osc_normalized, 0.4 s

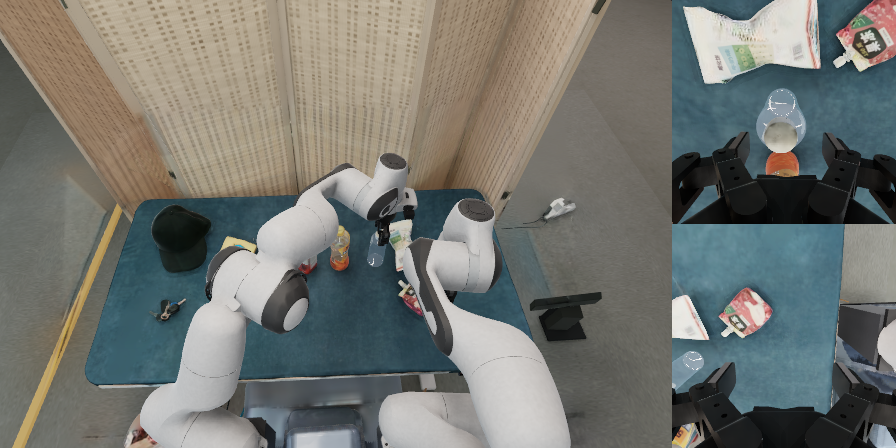R 326 -307 302, -1 2 -100, -100 0 1, 85. L 566 -189 187, -1 1 -100, -100 -4 1, 65. Camera -115 -26 1236, 57 -2 -82, -3 -100 0

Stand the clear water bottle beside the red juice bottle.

[0.000, 0.000, 0.000, 0.000, 0.000, 0.000, -1.00, -0.004, 0.001, -0.006, 0.003, 0.001, 0.000, -0.54]
